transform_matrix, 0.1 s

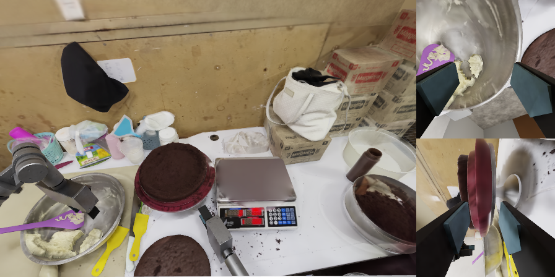R 398 24 139, 87 49 -9, -7 -5 -100, 36. L 381 416 204, -2 -7 -100, -34 -94 7, 64. Base. Camera 73 3 833, 72 0 -70, 0 -100 -1
right matrix: 0.489 -0.070 0.870 0.398 -0.872 -0.053 0.486 0.024 0.012 -0.996 -0.087 0.139; gripper: 0.036
left matrix: 0.941 -0.337 -0.019 0.381 -0.337 -0.939 -0.068 0.416 0.005 0.070 -0.998 0.204; gripper: 0.064
base: 0.000 0.000 0.000

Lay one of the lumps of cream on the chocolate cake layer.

right matrix: 0.489 -0.070 0.870 0.398 -0.872 -0.054 0.486 0.024 0.013 -0.996 -0.087 0.139; gripper: 0.035
left matrix: 0.940 -0.339 -0.022 0.378 -0.340 -0.938 -0.064 0.420 0.001 0.067 -0.998 0.197; gripper: 0.063
